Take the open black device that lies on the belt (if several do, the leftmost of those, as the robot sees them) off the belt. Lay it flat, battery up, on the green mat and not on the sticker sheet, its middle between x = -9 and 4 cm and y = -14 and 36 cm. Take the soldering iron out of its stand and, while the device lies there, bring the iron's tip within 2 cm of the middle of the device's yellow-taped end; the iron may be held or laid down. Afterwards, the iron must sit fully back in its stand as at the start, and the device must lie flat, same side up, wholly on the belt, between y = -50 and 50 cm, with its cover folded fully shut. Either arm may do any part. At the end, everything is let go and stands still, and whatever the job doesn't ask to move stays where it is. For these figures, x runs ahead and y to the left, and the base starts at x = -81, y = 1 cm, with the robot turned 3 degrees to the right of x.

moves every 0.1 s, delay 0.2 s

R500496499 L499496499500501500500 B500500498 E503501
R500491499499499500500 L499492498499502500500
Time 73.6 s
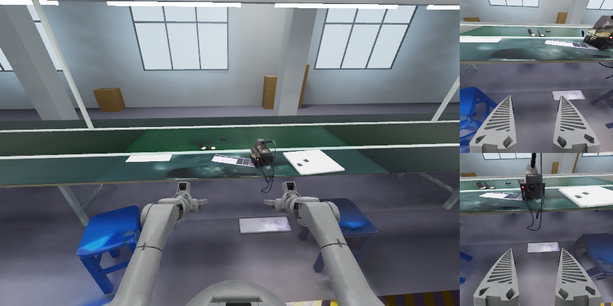C530 R561663411500566575600500500119e553601265 L453662410503565576600497499119e439601264 E500530

R501488498 L498490497499503500500
R501484499499498500500 L498487498499503500500
R500484498 L497486498499503500500
R500486499500498500500 L498488498
R499487499 L497489498499502500500
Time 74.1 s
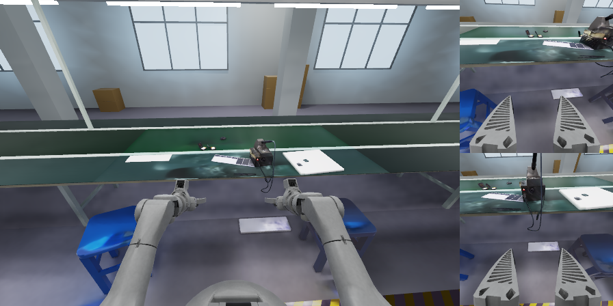C530 R562657409499567574600500502119e554601266 L452657408506567574600498494119e436600265 E500530

R500485499499498500500 L498489498499503500500
R499484499 L497487499499503500500
R500483499499498500500 L498487498
R499483499 L498487498499502500500
R500483499499498499500 L499488498499503500500
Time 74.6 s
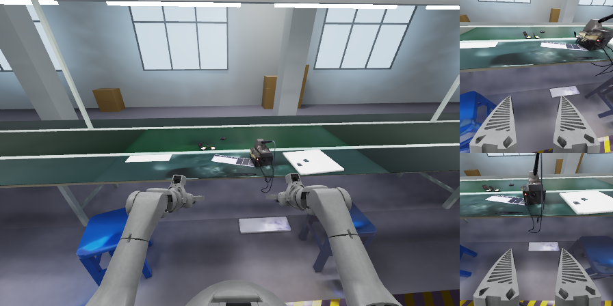C530 R562651408496569573600500505119e556601268 L451652407508568573600498490119e432599266 E500530

R499484499 L497487499499503500500
R498488500 L498491500
R497488499499498501500 L498490500500502500500
R498486498 L499488498499503500500
R501483500500498500500 L497487498499503501500
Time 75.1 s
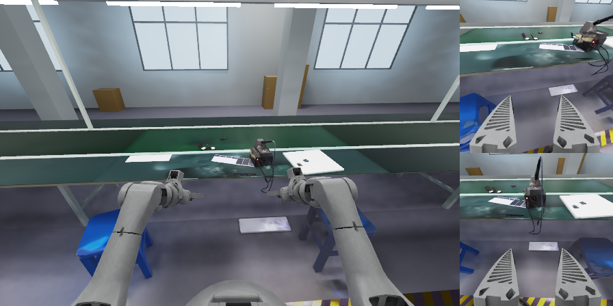C530 R562645407495570571600500507119e559600270 L450647406512569571599498486119e428597268 E500530

R501484499499498499500 L497486498
R501484499 L498486498499503500500
R502484498498499499500 L499486498499504500500
R506485497497499498500e561488517 L496486498
R512486497497499497500e552487516 L498489498499502500500
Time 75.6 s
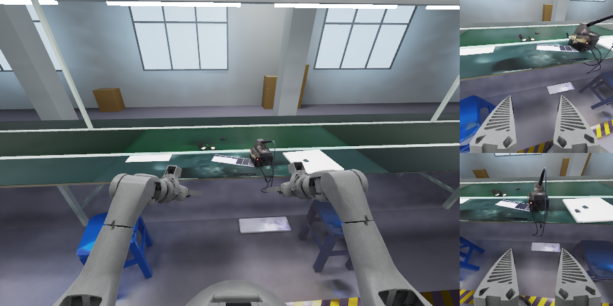C530 R560638406491569571599502511119e567599273 L449641405515571569598498481119e423595270 E500530

R514483497497499497500e544486515 L499489498499503500500e483490504
R514481499498499497500e534487514 L497487499
R512482501 L491487499499502502500
R506485500500499498500 L489487498499502502500e467475506
R503486499499498499500 L487487499499502503500
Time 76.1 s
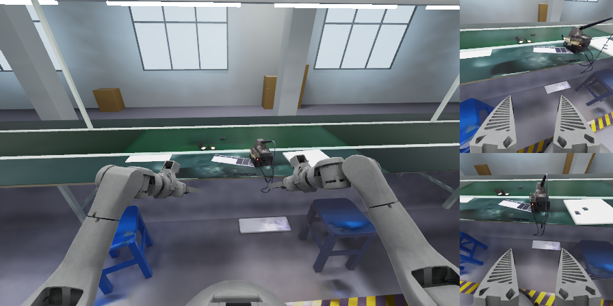C530 R562630405491572568599500513119e584594279 L450635403519571567597497476119e414589272 E500530

R504485499 L491486500499502502500
R506486499499499498500 L494487499499502501500
R503490499e518489506 L493490499500502502500
R505489500 L495491498499502502500
R506485501499499499500 L498489497499503501500e484481504
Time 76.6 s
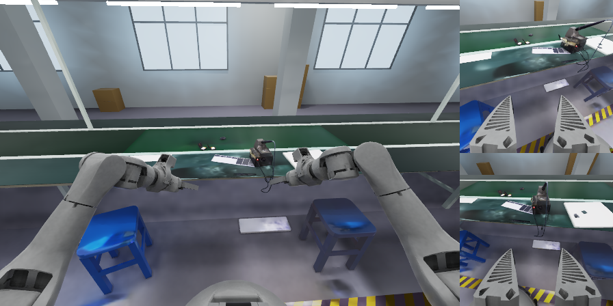C530 R562624403489574567599500516119e591590283 L446629402520573566596499473119e402579274 E500530

R504484499e514487510 L492487499500502501500
R506484500 L493486500500502501500
R505485500500499499500 L497486498499503501500e486479505
R503484500499498499500e518484508 L495487498499503501500e485477505
R505484500e523480507 L491485501500502501500
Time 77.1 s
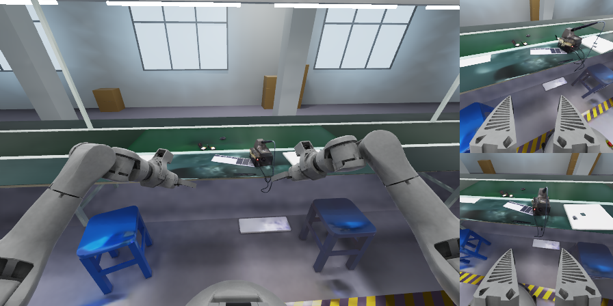C530 R562617402488575565598500519119e597584286 L447624400523574563594498467119e396572276 E500530

R508486502500500499500 L496488500
R506486501 L498490498499502501500
R502486499499499499500 L497488498499503501500e487474503
R503486499499498498500e522477505 L494487499499503501500e486471502
R504485500e526473503 L490484502
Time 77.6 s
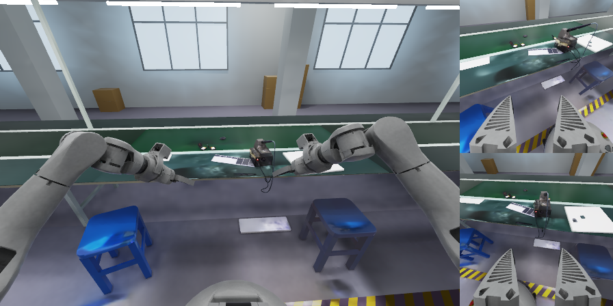C530 R563610401486576563598500521119e604577289 L446619398526576560593498462119e392563277 E500530

R508480502500500499500 L495485500500502501500
R504481500 L497487498499503501500e490474501
R504483500500499499500e516478504 L497487497499503501500e489470501
R503489500e518477501 L491485503
R505483502500499499500 L495488501500501500500
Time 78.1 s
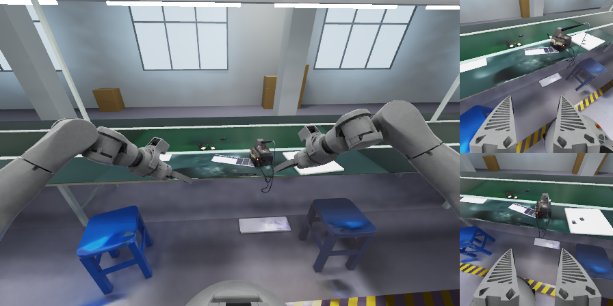C530 R563604399485578561597500524119e611568291 L443612397527577558591499458119e387552278 E500530

R502483500 L498489498499503500500e493476500
R504483500500499499500 L497488497499503501500e492471500
R503485498499498499500e514475501 L493481502501502501500
R503485498e515472501 L495483501
R506476503501500499500 L495486500500502501500
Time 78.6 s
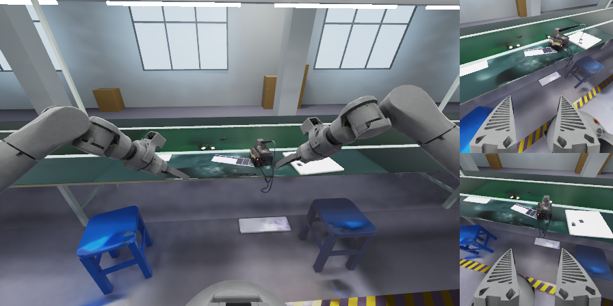C530 R563598398484580558596500527119e616560293 L442607396529578556589499455119e384541278 E500530

R502485502 L498492498e497477500
R503488501500499499500e508482500 L496490500499502501500e496474500
R502488498e510478500 L492479503501502501500
R504482503501499500500 L494482503
R501488501 L495492500500501501500
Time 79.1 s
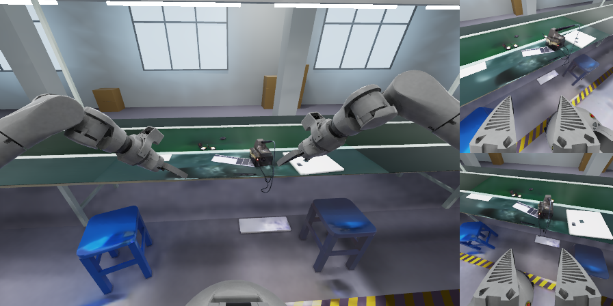C530 R564591398484580558596499528119e620551293 L441601395531579553587499451119e383533278 E500530

R501492499 L498493499
R502495499e505487499 L498495500e499489500
R502498500e505489498 L499498500e499490500
R502493503 L497493504
R500498502 L500496502
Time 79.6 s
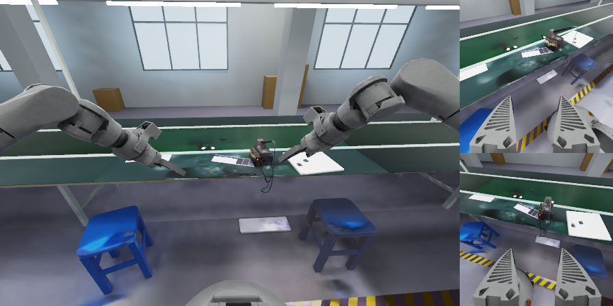C530 R565588397483580558596499529119e622546293 L440600394531579552587500450119e382530277 E500530

hold
hold
hold
hold
hold
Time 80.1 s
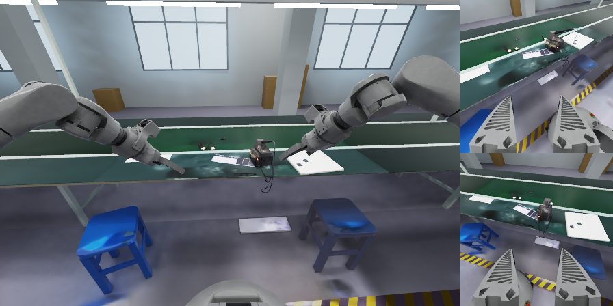C530 R565587398484580558596499529119e623545293 L440599394531579553587500450119e382529277 E500530

hold
B504503497
B508506493
B512509490
B515511489
B517512488
B518513488
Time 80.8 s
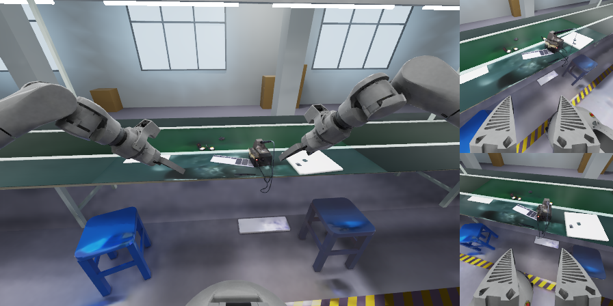C530 R565587398484580558596499528119e622545293 L440599396531579553586500449119e381529279 E500530

B518513488
B518513488
B518514488
B518514488
B517514488
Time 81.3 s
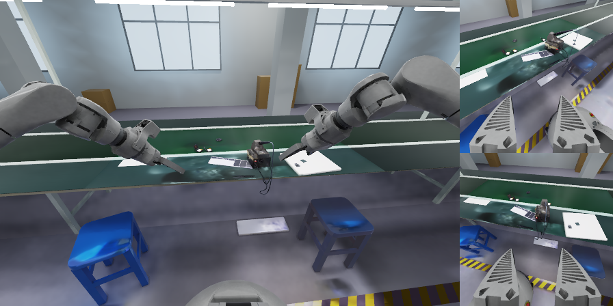C530 R560585398484580558596499529119e617543293 L435597396531579553586500450119e377527278 E500530

B517514488
B517513489
B518513489
B518513489
B518513488
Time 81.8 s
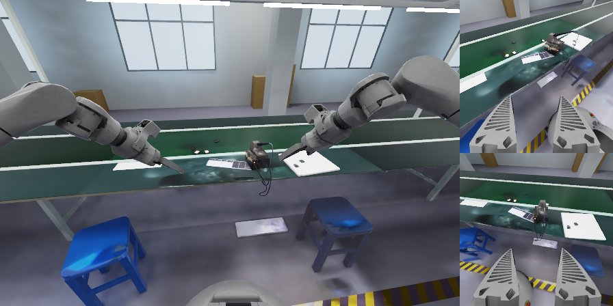C530 R566587395484580558596499528119e623545290 L441599393531579553586500449119e383529276 E500530

B518514488
B518514488
B517514488
B517514488
B517513488
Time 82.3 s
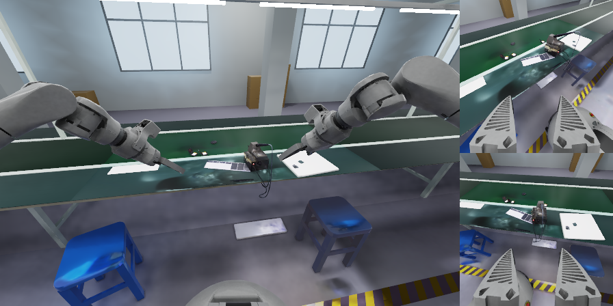C530 R565587399483580558596499529119e623545295 L440598395530579553587500450119e383529278 E500530

B517513488
B518513488
B518514488
B518514488
B518514488
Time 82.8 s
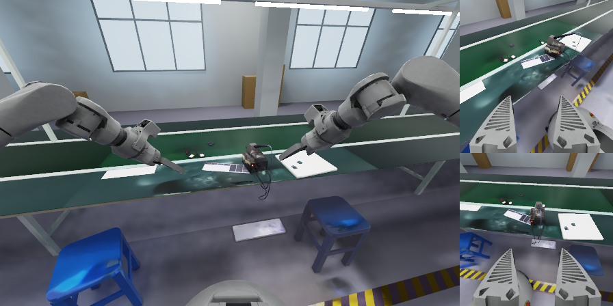C530 R563587396484580558596499528119e619545290 L438599394531579553586500449119e379529277 E500530

B518514488
B517513488
B517513488
B517513489
B517514489
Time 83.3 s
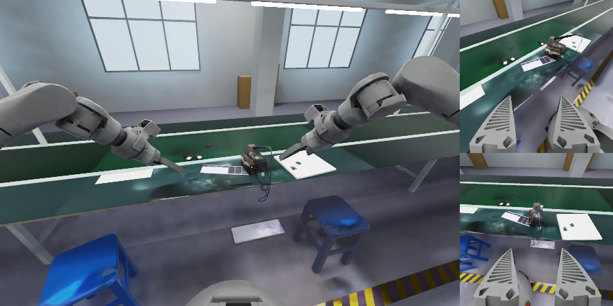C530 R562587396484580558596499529119e619545291 L437598393531579553586500450119e379529276 E500530

B517514488
B518514488
B518514488
B518514488
B518514488
